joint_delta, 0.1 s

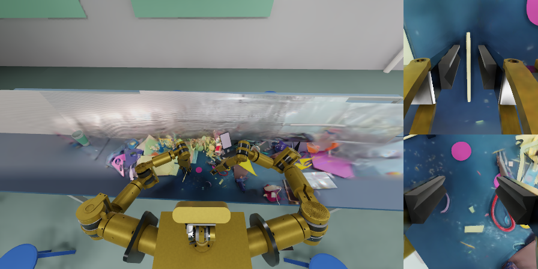R joints -24 69 35 -99 55 94 27, 437 -73 140, 30 35 -88, 77 -64 1, 62. L joints 18 92 -19 -52 -64 95 -49, 468 143 14, 0 0 -100, -29 -96 0, 24. Camera -126 -10 1211, 64 2 -77, 1 -100 -2

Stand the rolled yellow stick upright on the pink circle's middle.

R498506499502497500505502 L501500500500500499500493
